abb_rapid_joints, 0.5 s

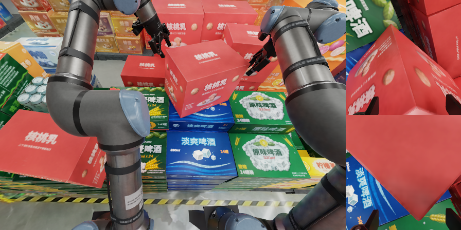R joints -103 -118 -57 -100 115 -79, 645 -417 1235, 1 44 -90, 90 -39 -18, 88. L joints -91 -133 -27 -112 63 -65, 747 -13 1276, -4 -45 -89, 91 -39 16, 87. Camera 90 -10 1671, 56 -4 -83, -4 -100 2
T_ROB_R: MoveAbsJ [-102.8,-117.8,-57.2,-100.3,115.4,-78.6], vmax, fine, tool0;
T_ROB_R: g_MoveTo 87.5;
T_ROB_L: MoveAbsJ [-90.8,-133.3,-27.0,-111.8,63.5,-65.3], vmax, fine, tool0;
T_ROB_L: g_MoveTo 87.0;

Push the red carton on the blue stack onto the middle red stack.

T_ROB_R: MoveAbsJ [-107.3,-111.7,-68.3,-93.3,120.0,-65.2], vmax, fine, tool0;
T_ROB_L: MoveAbsJ [-89.4,-112.5,-54.8,-105.7,63.7,-63.3], vmax, fine, tool0;
T_ROB_L: g_MoveTo 87.5;
